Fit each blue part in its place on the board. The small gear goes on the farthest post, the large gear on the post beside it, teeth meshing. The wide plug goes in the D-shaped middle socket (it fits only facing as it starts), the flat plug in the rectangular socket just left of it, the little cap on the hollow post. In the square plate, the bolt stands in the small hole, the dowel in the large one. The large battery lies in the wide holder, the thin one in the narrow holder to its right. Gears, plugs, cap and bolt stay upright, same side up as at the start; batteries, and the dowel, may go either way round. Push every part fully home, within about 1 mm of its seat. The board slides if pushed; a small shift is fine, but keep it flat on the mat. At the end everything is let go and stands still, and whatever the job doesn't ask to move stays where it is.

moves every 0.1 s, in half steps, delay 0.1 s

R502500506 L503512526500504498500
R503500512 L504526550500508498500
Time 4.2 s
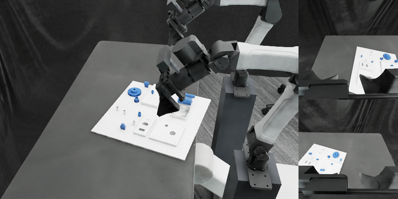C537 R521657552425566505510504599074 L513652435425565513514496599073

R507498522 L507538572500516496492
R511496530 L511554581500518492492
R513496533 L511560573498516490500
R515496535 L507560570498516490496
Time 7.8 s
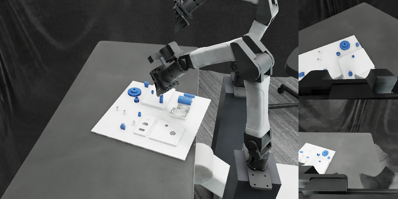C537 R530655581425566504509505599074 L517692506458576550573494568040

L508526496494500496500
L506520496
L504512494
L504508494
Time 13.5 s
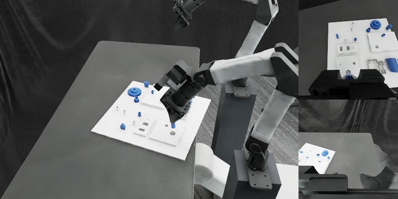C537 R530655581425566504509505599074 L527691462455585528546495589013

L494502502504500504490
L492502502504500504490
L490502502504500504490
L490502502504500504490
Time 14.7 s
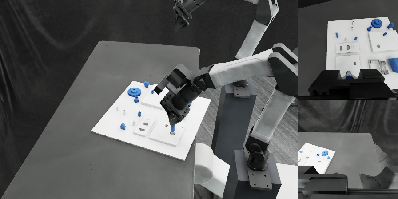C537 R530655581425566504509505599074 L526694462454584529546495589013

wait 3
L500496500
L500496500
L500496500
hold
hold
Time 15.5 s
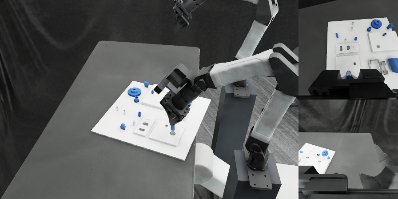C537 R530655581425566504509505599074 L526694462454584529546494589013

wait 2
L500506500
L500510500498500496490
L502516500
L502520498496500494490
L502524498496500492490
L502528498494500490490
L502528498494500490490
L502524498496500492490
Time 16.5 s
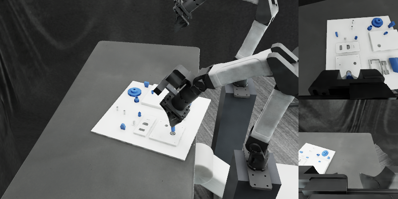C537 R530655581425566504509505599074 L526695462456585528546494589013

L502518500496500494490
L502516500496500494490
L502516500496500494490
L502516498
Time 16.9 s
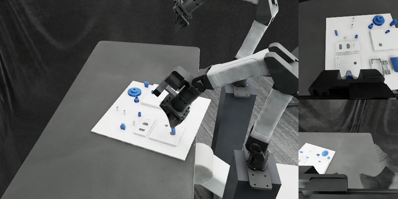C537 R530655581425566504509505599074 L527696462457586528546494589013

L500514500
L500512500
L500512500
L500512500
L500508500
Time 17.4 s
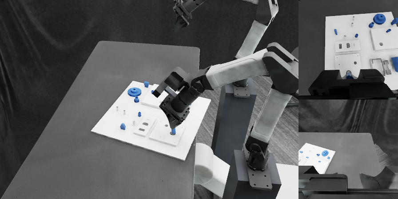C537 R530654581425566504509505599074 L527698462458587527546494589013

hold
hold
hold
L496500502
L496502502502500502490
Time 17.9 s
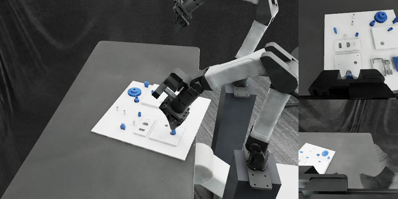C537 R530654581425566504509505599074 L527698462459587527546494589013

L494502502500502502490
L494502502500504504490
L494504504502500504490
L494504508506494502490
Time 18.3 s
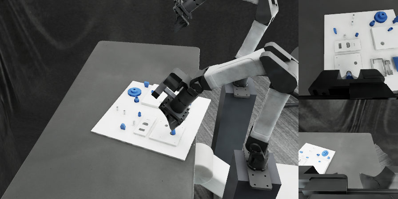C537 R530654581425566504509505599074 L527699462459587527546495588013

L494506504502498502490
L494506500498506504490
L496506500502502506490
L500506502508496506490
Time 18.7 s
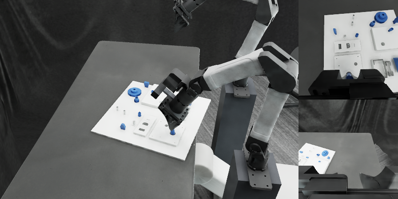C537 R530654581425566504509505599074 L526699462459587527547495588013

L500508502510496510490
L500504500509498516490
L502506498509498518490
L502506498509498518490
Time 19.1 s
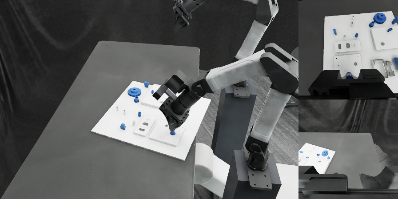C537 R530654581425566504509505599074 L526700462455585529547495588013

L502506498509498516490
L504508498509500516490
L506510498507500512490
L506512496506500508490
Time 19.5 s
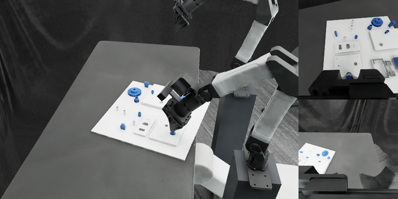C537 R530654581425566504509505599074 L527701462449579532547495588013

L506512496
L506512496
L506512498
L506512498
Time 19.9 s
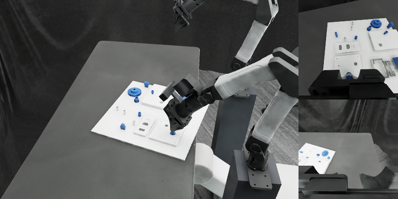C537 R530654581425566504509505599074 L527701462447578533548495588013

L506512496
L506512496
L506512498
L506512498
L502504498
L500496500
L500496500500500500514
L500496500500500500513
L500496500502500500512
L498496500
L498496500
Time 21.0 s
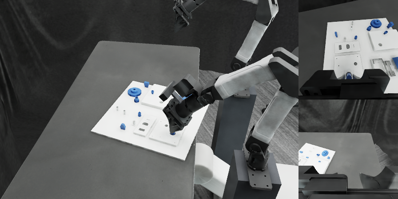C537 R530654581425566504509505599074 L527701462447578533548495588025

L498496500
L498496502
L500496502
L502468500502500504500
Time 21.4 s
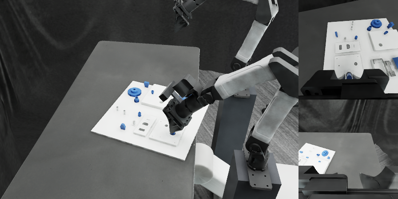C537 R530654581425566504509505599074 L527701461447578533547495588025

L504438498504500508500
L496412498505498512500
L484400497505498514500
L458436502504496508500
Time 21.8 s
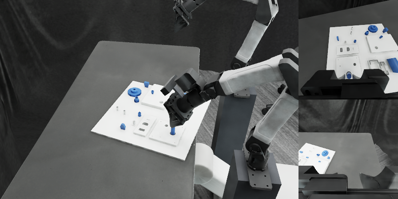C537 R530654581425566504509505599074 L526692462443575535548495588025

L442478504500494500500
L432512505498492494500
L426526509498492494500
L417516513500490500500
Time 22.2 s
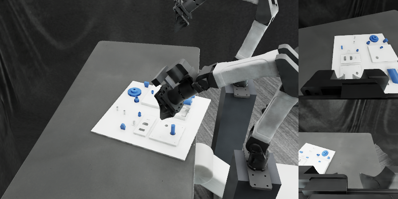C537 R530654581425566504509505599074 L516687463441574533544495590025

L407504518504490508500
L427494515504492510500
L425494513504490510500
L421498513504488508500
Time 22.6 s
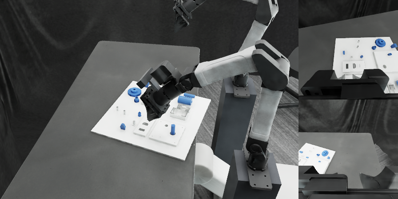C537 R530654581425566504509505599074 L505689465441574532542494591025

L405502514504486508500
L407512512504486508500
L420516507502488508500
L432516505502490506500
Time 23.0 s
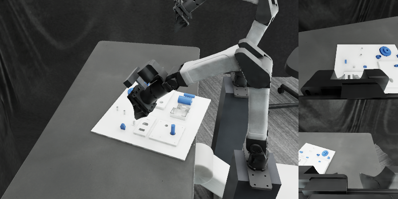C537 R530654581425566504509505599074 L491690468438572531538494592025

L442514506502490506500
L456508504502492506500
L468514503500492506500
L476518499500494504500
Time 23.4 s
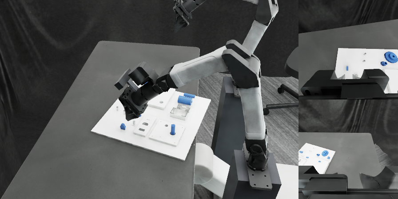C537 R530654581425566504509505599074 L485692469437572530537493593025

L480522499500494504500
L482524499
L482522499500494504500
L482522499
